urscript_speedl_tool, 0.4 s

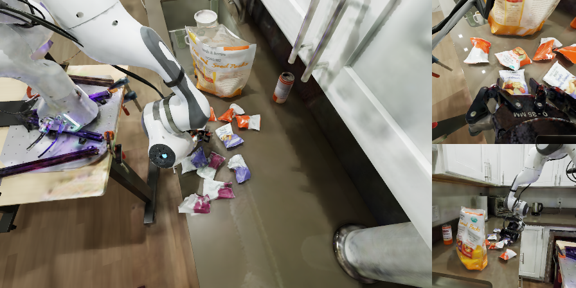R -70 694 439, 18 70 69, 96 2 -27, 80. Camera 703, 0 88 47, 100 0 0

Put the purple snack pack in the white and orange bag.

speedl(in_tool([-0.005, 0.002, 0.006, 0.00, 0.00, 0.01]), a=5)
rq_move(34)
